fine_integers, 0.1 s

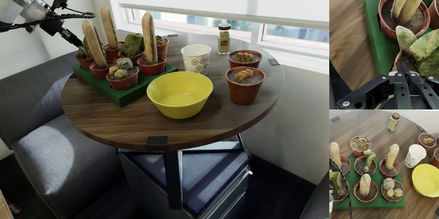R 576 257 82, 50 -34 -80, -28 -93 22, 3. Camera 229 -578 379, 52 62 -59, 71 -70 -11
57598,25679,8233,27116,-2947,8037,291

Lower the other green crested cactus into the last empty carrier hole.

57270,25620,8329,27093,-2922,8035,3
